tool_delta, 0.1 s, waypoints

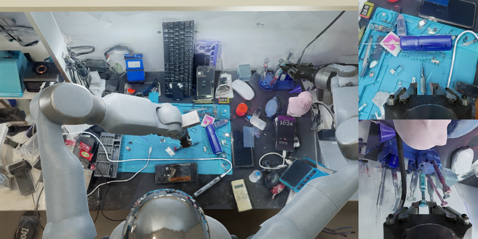R 428 1127 694, -44 63 64, -86 -11 -49, 18. L 52 1224 405, 27 96 7, 27 0 -96, 26. Camera 1269, 1 93 38, 100 -1 0

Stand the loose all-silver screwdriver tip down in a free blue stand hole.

R502501503500500500486 L500499507501500499501
